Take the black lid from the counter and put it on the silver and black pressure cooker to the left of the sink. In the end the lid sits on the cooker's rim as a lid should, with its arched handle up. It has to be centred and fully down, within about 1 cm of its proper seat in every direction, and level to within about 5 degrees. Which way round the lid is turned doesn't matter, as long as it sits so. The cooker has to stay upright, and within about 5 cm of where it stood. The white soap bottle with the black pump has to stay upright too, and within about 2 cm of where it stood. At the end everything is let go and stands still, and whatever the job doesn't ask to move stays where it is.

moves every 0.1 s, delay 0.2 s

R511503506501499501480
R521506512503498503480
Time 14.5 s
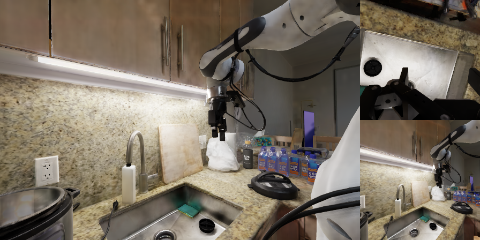C500 R535524398496596471444474421079e583453308

R542513523506496506482
R559518532508495508491
R570521535510494510500
R573522535511493511500
R571521534512492511500
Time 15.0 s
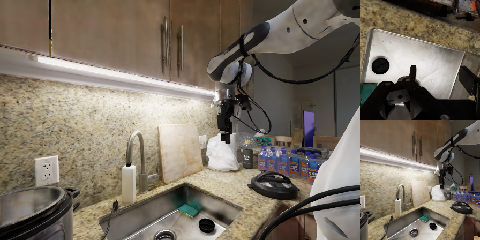C500 R547527405492596474447474419059e585454308

R569520534512492510500
R568520535512492510500
R568521537512492509500
R569522539511492509500
R568521541511492509500
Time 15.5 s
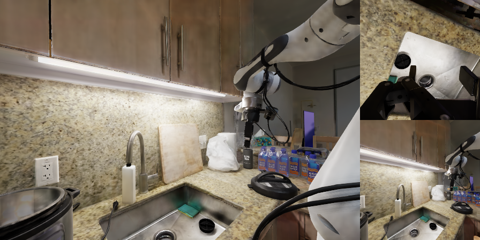C500 R574535417479597486457479412059e589455308

R567519545510492509500
R566518548510492508500
R565517549510492507500
R550512541508494502500
R553513540507493499500
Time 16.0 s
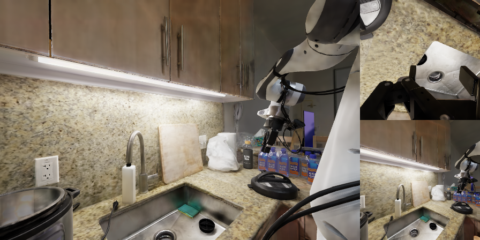C500 R598543427466594496466484407059e588454317

R555517541506491500500
R565523544507491503500
R569537544506491505500
R567547545506490507500
R545551539505491506500
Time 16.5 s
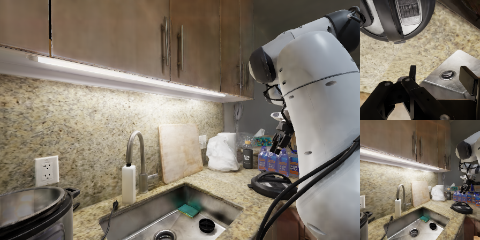C500 R617547440458591507472495404059e571459346

R526550534504492505500
R506537525502494503500
R495522519501495502500
R494507513501497501500
R496497510502498501500
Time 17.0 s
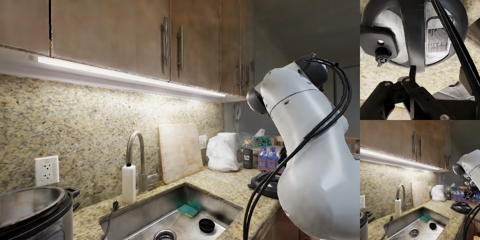C500 R635567451452587509479498402059e579477370

R499493507503499501500
R500493505503499501500
R499494505503499502500
R500495503
R499496502
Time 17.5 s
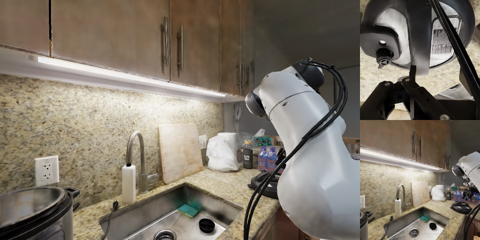C500 R633569453452588508481498402059e579479372

R499498500
R498499500
R498500500
R498500500
hold
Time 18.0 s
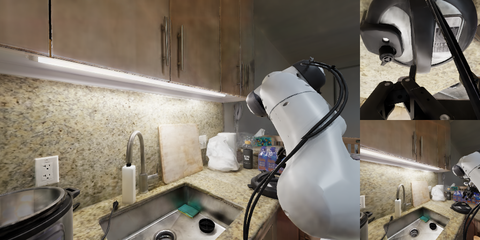C500 R634568453451587509482500402059e580479372

hold
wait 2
R496507507
R491515514
R486527517499499499500
R484537517
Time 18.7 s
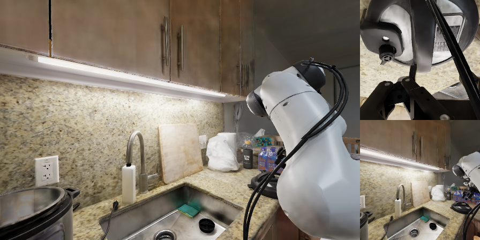C500 R633568454450586509482500402059e580479372

R487542514499500497500
R489543511499501497500
R493536506499501497500
R495528503500501497500
R499520501500501496500
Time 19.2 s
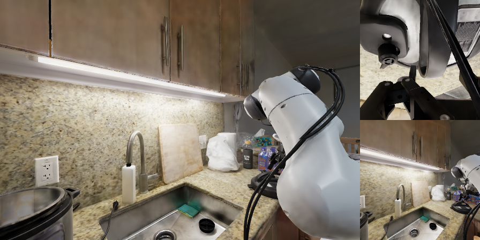C500 R625578459448585508484500401059e579482375

R500514501501501496500
R501511501501501496460
R501511500500501497460
R501510500500501497460
R502510500500501497460
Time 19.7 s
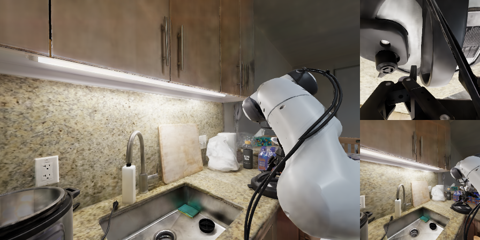C500 R624582460449585508484499401053e578484376

R502510500500501497460
R502510500500501497467
R502510500500501497471
R502510500500501497471
R502510500500501497471
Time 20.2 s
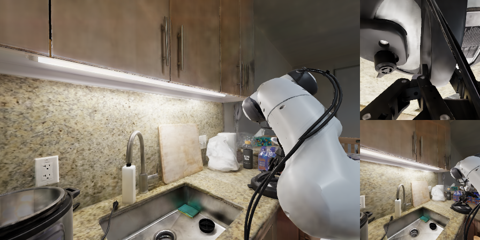C500 R624582460449585508484499401029e578484376

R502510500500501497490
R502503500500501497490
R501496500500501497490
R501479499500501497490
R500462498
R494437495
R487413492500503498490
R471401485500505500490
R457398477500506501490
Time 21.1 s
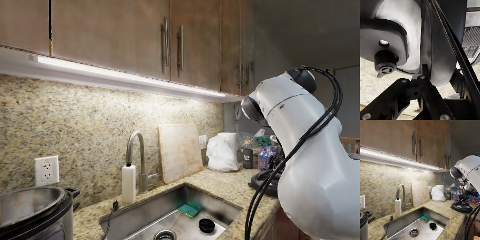C500 R624577460451587508485500401029e576481373

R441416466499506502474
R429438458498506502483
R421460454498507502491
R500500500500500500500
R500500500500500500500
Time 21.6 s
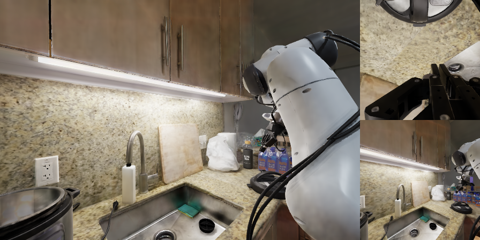C500 R608546456453588511480502402002e571465356

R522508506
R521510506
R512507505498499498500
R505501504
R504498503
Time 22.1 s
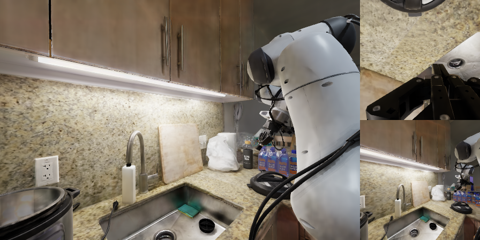C500 R604544454453587514478503403000e571460348

R504496502
R504497501
R504499501
R502500500
hold
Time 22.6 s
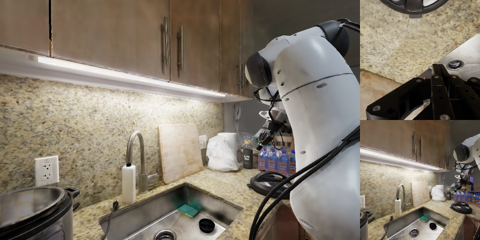C500 R605544455453588512479502402000e570461350

hold
hold
hold
hold
R508506501500500500540
R516513503500500501540
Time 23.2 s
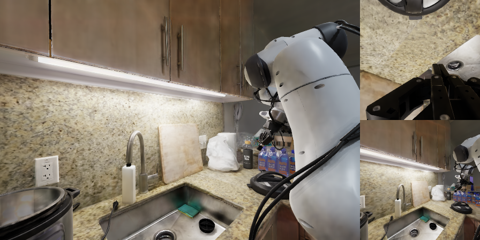C500 R606544455454588511479502402000e570462351

R532527506499499501540
R545539508499498501540
R554548511498497501540
R558552513498497500534
R551546513497497500526
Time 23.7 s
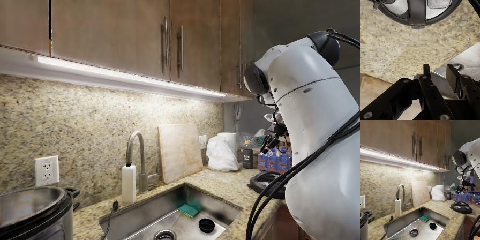C500 R612549455452587512480502402025e571465356

R544539513498497500519
R530526512498498499511
R521516511
R510506508
R504500506
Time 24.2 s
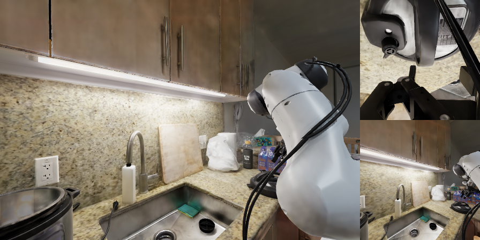C500 R632566457450586509482500402060e581479371

R501497504
R500497503
R501498502
hold
hold
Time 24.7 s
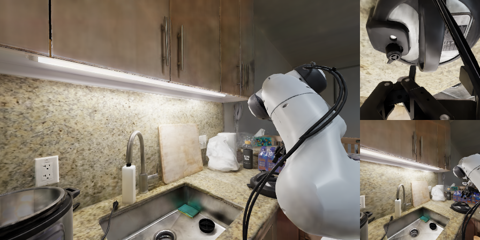C500 R633567459451587508483500401060e582481373

hold
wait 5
R494511501
R487522502
R481534503
R477542504
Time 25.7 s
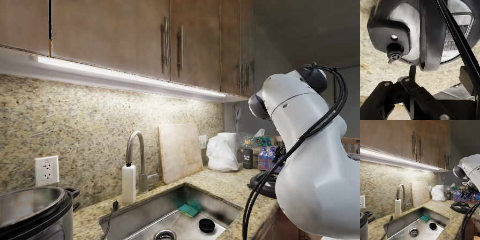C500 R633568459450586508483500401060e582482374

R478541504
R480536503
R486526502
R490518501
R495510500503501499500
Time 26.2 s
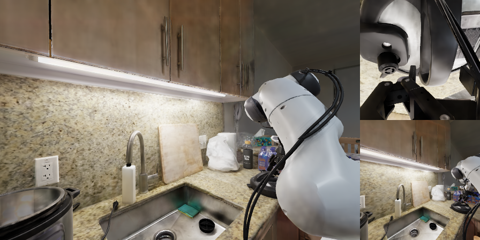C500 R626581461450586506483497401060e580484376

R497506500503501499500
R499504500503501499500
R499503500503500499500
R499503500503500499500
R499503500503500499500
R499503499503500499500
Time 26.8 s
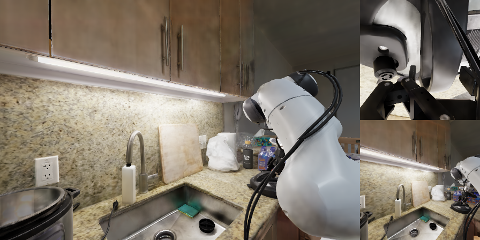C500 R624584461450586506483497402060e579485377

R498501499
R498499498
R499496498
R500495498
R501495499
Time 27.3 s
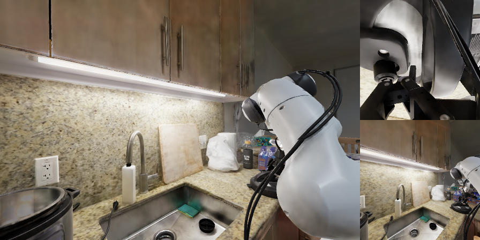C500 R624586461450587508483499402060e578485377

R501497499
R500500500
hold
R500502500
hold
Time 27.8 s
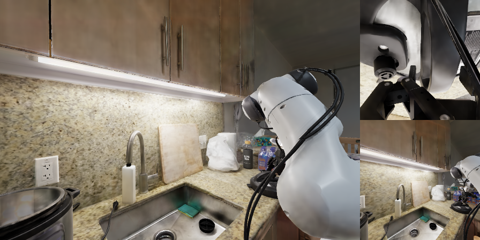C500 R624584461450586509482500402060e578483376

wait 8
R500501501500500500460
R500501501500500500460
R500501501500500500460
R500501501500500500460
R501500501500500500460
R501500501500500500467
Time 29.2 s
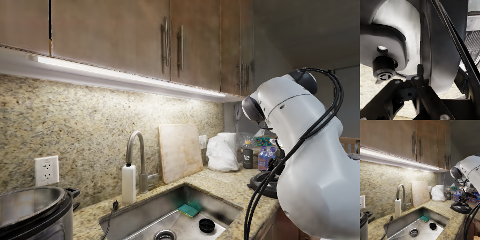C500 R624584461450586508482499402041e578484376

R501500501500500500471
R501500501500500500471
R501500501500500500471
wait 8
R501497500
R501495500
R501490500
R501486500
R501480500
R500475500
R500471500
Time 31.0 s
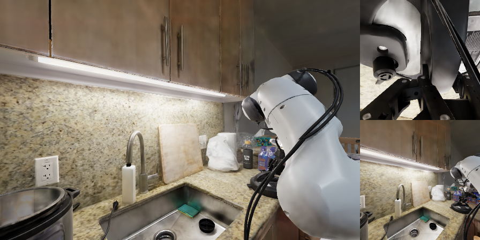C500 R624585461450586508483500402028e578484376

R499469499
R499471497
R498473495
R497474494
R496475494
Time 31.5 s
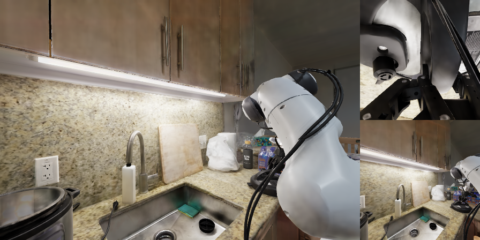C500 R625583462452587509484501401028e578484376

R496475494
R496477495
R496483496
R497491498
R497499498
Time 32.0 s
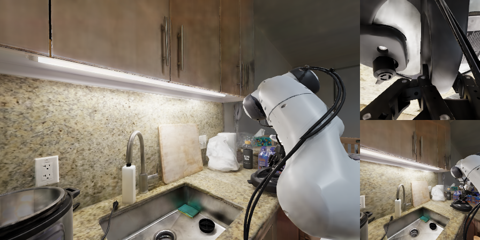C500 R625578461451587508483500401028e579482375

R497505498
R498507498
R498506499
R499504501
R499502503
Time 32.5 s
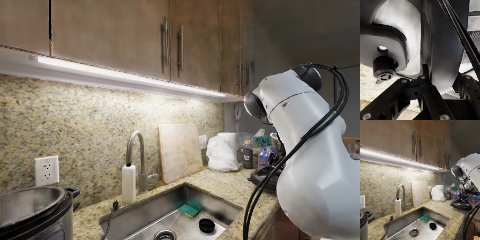C500 R624576460450586508482499402028e579481373

R501501503
R502501503
R503501503
R503501502
R502501502
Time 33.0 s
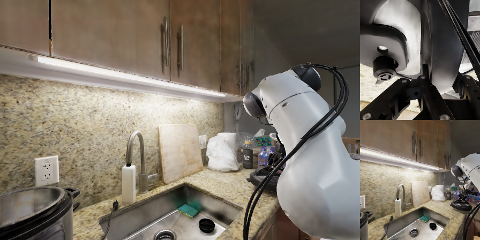C500 R623576460450586508482499402028e578481373

R501501501
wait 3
R499494500
R499488500
R495472498
R491456496
R479437489500501500490
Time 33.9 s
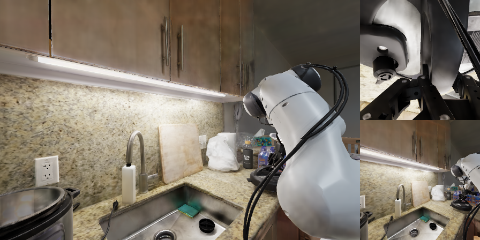C500 R624576461450586508482499402028e578481373

R468424483499503501490
R452423474498505502490
R440428467498506503490
R429442460498507504490
R423455458499507504490
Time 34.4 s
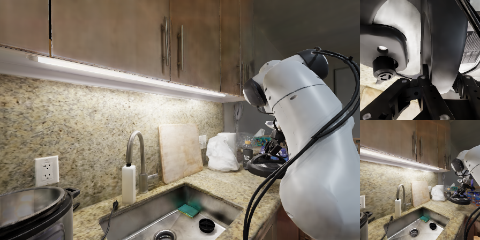C500 R617556460453588510482501402028e575471363

R419466457500507503490
R417470456500507504490
R416471455501507504490
R416469455502507505490
R418467456502507504490
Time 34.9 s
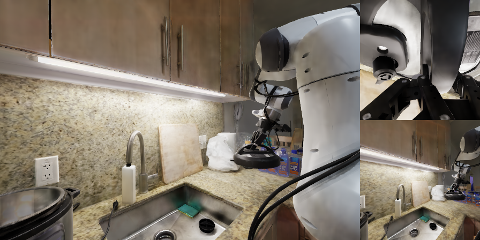C500 R591542449455589510476499403028e574456336

R420465457503507504490
R422467458502508503490
R424469459502508503490
R426472458502508502490
R429474458501508501490
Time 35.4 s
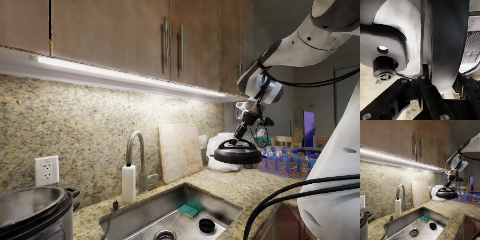C500 R560532436453587513471499404028e584454309

R431476457501508501490
R433478458501508500490
R434480458501508500490
R435481458501508500490
R435482457501509501490
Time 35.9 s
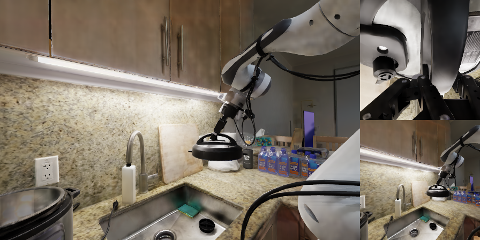C500 R531523420453587516466499406028e588456294

R434483456501509501490
R434483455501508502490
R433484454501508502490
R433485453501508503490
R432486452500508504490
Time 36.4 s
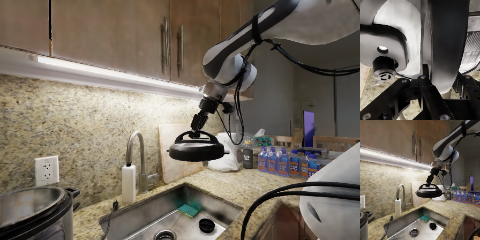C500 R506519403457588520460500409028e588460284

R433487451500508504490
R433488451499508504490
R433488451499508504490
R433488452499507504490
R431486452499507504490
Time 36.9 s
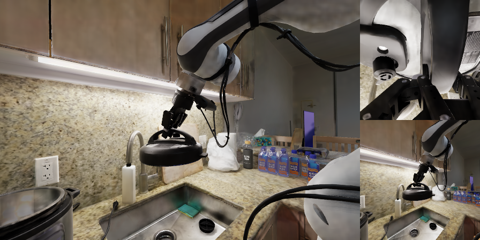C500 R481516384458588524454502411028e588461279

R429484453498507504490
R433484459498506504490
R438486465497505503490
R451487479497505503490
R462488490497504502490
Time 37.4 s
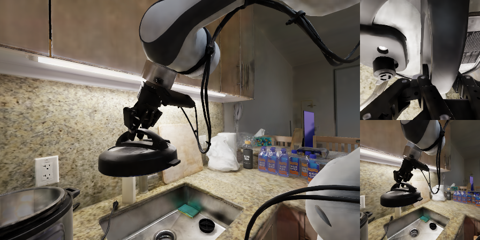C500 R459515363459587528448503414028e584462276

R475489502498504502490
R483490510499504502490
R489490513500503502490
R491490513500503501490
R491490511500503501490
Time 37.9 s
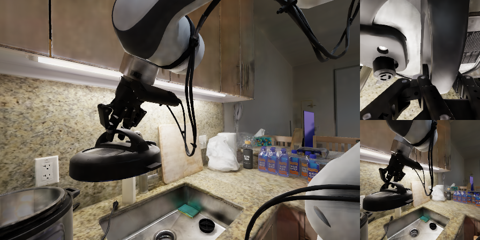C500 R450514356458587526447500415028e580460278

R491490511
R492492509
R494495506
R496498503
hold
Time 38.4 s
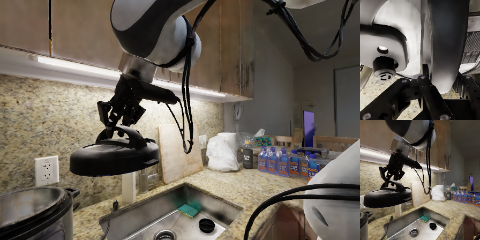C500 R448512359458587527445500417028e578459279

hold
R502501498
R503500498
R503500499
R503500499
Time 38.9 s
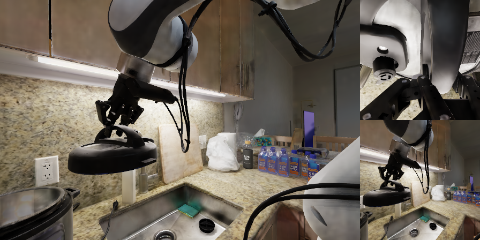C500 R447512359458587527445499417028e577459281

R503500499
R493502495500497501490
R483505491500495501490
R462509483500490503490
R444513477499485504490
R431516473498482504490
R424517472497480504490
R422518474497479504490
R421519475498479504490
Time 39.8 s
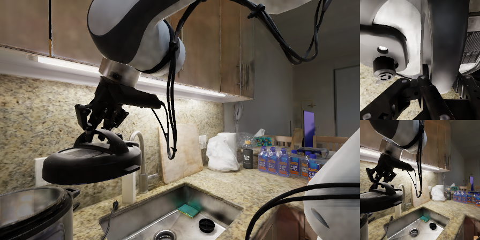C500 R434515353453585524454499411028e572456286

R427520477498480504490
R432521479497481504490
R442521482497485503490
R450520484498489502490
R458521486498493502490
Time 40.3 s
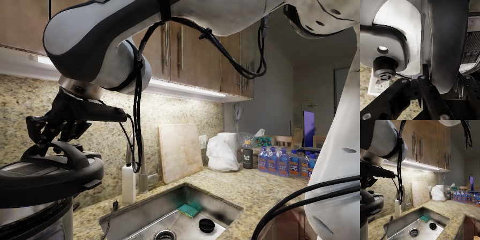C500 R411522345446583513473497404028e558453303

R464522487498496502490
R472523488498498502490
R477524488498498501490
R482522489497499501490
R485519489
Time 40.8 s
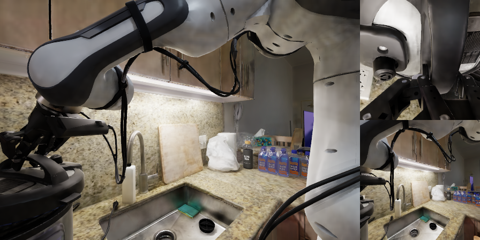C500 R399529343445583510479498402028e548455315

R485513489
R485512489
R485512488
R484512488
R485513489499497498490
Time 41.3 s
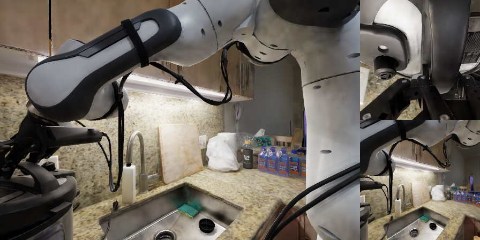C500 R395533342444582509479496402028e544456320

R486514490500497497490
R488515491501495495490
R491516491501494493490
R495518493501493493490
R497518493501492494490
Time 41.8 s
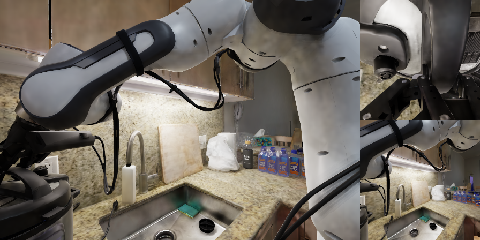C500 R391536340445583509481498402028e540458324

R500517494500494495490
R503518495500497496490
R504518496500501496490
R505518497500503496490
R505518497499503496490
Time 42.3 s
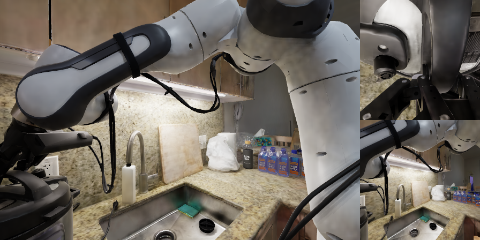C500 R390538340447585508484499401028e539459326

R505517497498502496490
R506517497498502496490
R506517498498502496490
R506517498498502496490
R506517498498502496490
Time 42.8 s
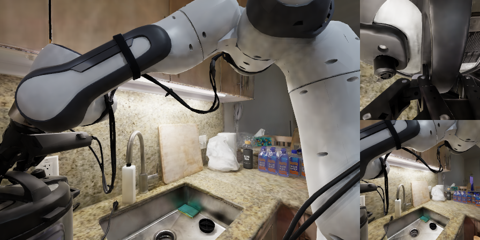C500 R390538340448585509483500401028e538459325

R506517498498501496490
R506516498498501496490
R506516499499501497490
R506516499499501497490
R504508499499500498531
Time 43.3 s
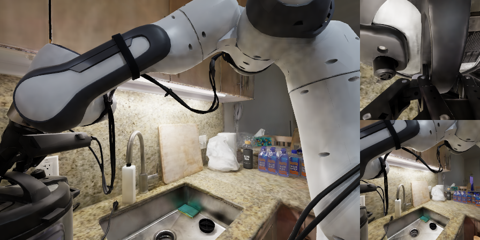C500 R390538339448585509482500402028e538459325

R502500499500499500531
R502500499500499500531
R502499497501499501525
R506491494500498501517
R511483492501498501509
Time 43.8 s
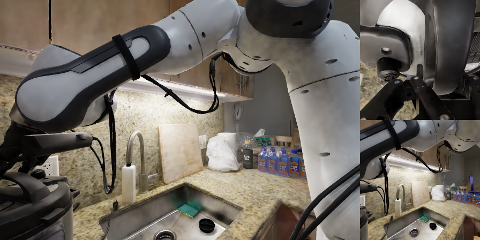C500 R391539341449585510481500402046e538459325

R523467490
R536454489501497500500
R549448488502496499500
R557447488504496499500
R555458489505496499500
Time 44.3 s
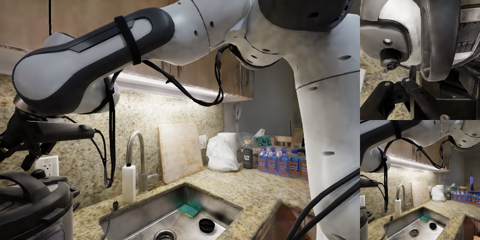C500 R393530340447585508479496402059e543457320

R549469491505496499500
R536486495504496499500
R523498497503496499500
R514505497502496499500
R508508497502495499500
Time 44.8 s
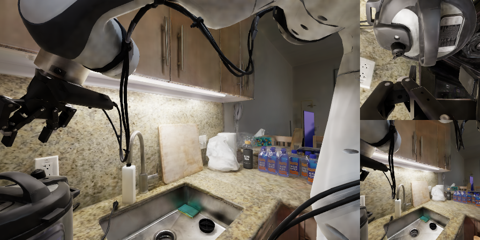C500 R407514337448585510479498402059e557453306

R506507496501495499500
R505505495501495500500
R504503496502496500500
R503501497502497500500
R502500498
